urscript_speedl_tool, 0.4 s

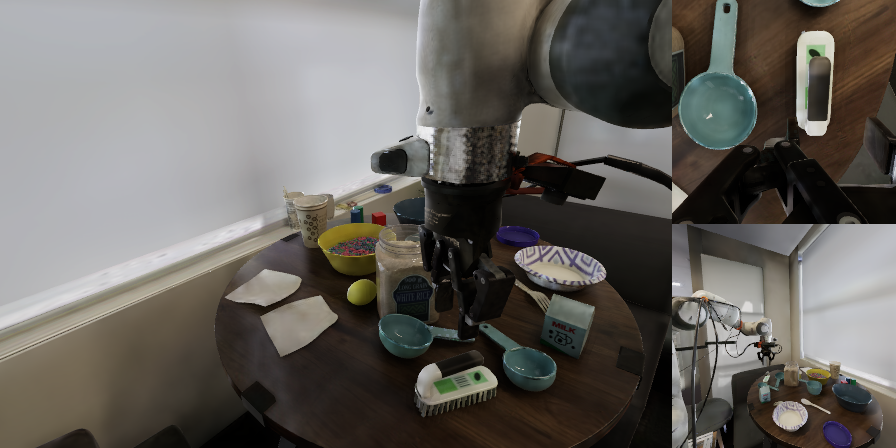R 118 258 318, 1 100 0, 22 -1 -98, 50. Camera 393, -3 38 92, 100 8 0

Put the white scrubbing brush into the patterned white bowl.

speedl(in_tool([0.002, -0.001, 0.110, 0.00, 0.00, -0.01]), a=5)
rq_move(112)
